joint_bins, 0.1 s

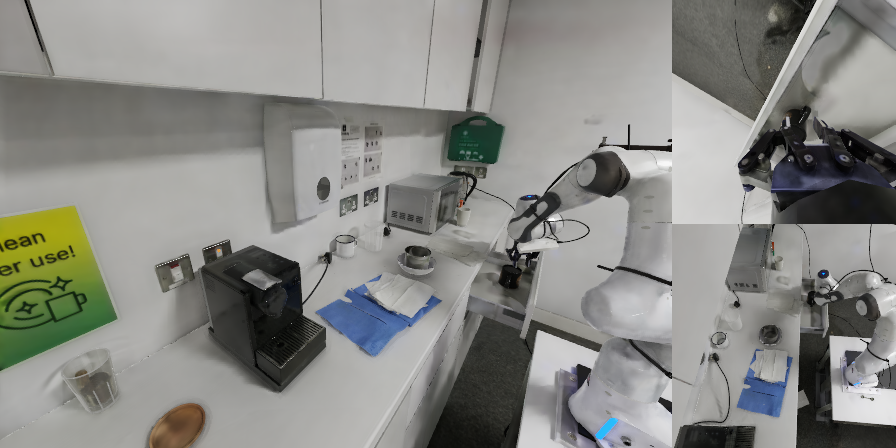R joints -64 21 2 -120 -22 150 13, 267 -570 -23, -8 -25 -97, 84 51 -20, 44. Camera 228 786 590, 60 -72 -36, -77 -64 -1

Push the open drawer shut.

119 126 133 125 135 129 104 128
